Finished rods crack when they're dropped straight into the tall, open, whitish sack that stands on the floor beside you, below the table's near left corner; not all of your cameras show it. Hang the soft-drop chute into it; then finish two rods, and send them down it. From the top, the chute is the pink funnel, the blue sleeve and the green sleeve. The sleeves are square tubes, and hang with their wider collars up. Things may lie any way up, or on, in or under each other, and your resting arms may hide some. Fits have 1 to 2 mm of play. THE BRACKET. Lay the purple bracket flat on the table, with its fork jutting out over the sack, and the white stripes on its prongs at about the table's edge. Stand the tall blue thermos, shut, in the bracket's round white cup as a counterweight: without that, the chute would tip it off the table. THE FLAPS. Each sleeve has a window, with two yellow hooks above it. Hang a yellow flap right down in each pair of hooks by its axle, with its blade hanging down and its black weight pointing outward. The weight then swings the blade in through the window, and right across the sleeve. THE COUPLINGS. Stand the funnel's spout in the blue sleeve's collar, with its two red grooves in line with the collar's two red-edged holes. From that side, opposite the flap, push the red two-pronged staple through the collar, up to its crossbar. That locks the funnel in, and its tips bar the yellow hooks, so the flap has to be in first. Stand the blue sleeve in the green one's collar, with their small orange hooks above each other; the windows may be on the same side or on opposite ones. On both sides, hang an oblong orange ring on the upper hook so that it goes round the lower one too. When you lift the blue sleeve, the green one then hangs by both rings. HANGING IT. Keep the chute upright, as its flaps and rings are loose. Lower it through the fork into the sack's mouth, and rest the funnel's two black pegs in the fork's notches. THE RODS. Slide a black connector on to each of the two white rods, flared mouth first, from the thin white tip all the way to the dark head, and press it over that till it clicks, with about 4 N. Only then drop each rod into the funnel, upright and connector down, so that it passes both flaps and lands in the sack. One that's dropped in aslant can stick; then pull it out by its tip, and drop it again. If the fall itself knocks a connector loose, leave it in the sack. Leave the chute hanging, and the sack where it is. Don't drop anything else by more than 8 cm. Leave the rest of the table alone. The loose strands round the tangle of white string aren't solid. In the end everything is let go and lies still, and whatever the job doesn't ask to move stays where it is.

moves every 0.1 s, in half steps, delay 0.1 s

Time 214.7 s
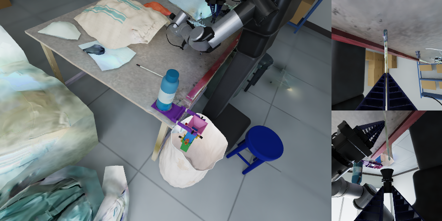C554 R602639532504571430600498503018e660601600 L603686534577560523471499596005e570632459

R501526502 L494498502
R502528499
R502536499
R502542499
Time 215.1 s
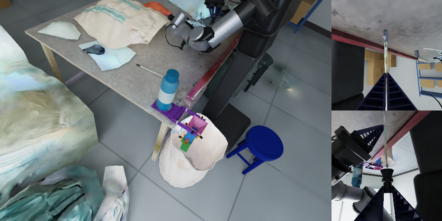C554 R602644532504571430600498503018e660603600 L602686534577558524470499596005e570632460

R502546499
R500546497
R500552497 L500508500e493492500
R502556499 L500514500e492494503
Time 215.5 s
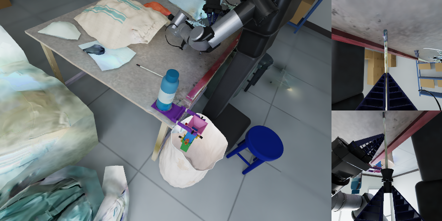C554 R602653532504571430600498503018e661608598 L602686534578558525471499596005e570632460

R502556499 L498520497
R502550499 L499516498
R500542497 L500514500
R500524497 L500508500
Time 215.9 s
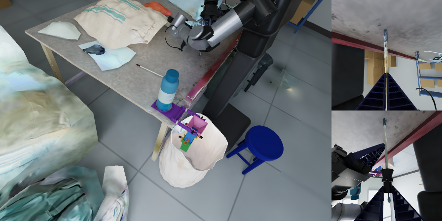C554 R602664532504571430600498503018e661612596 L602689534578558525471499596005e570632460

R503518498 L500506500
R502522499 L500508500
R502522499 L500508500
R500518497 L500508500
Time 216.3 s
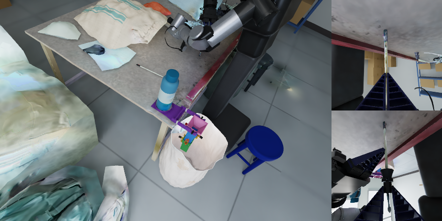C554 R602668532504571430600498503018e661614595 L602690534578558525471499596005e570632461

R500514497e503516490 L500506500
R500512497e504514492 L500506500
R500508497 L500506500
R500510500 L500506500
